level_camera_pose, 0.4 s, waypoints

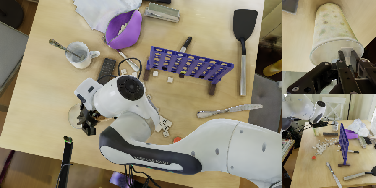R -197 931 67, -52 84 -17, 14 -11 -98, 17. Camera 1051, 1 99 17, 100 -1 0
R451733267448584483514489402017

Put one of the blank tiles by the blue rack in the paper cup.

R448737268446583485513491401000
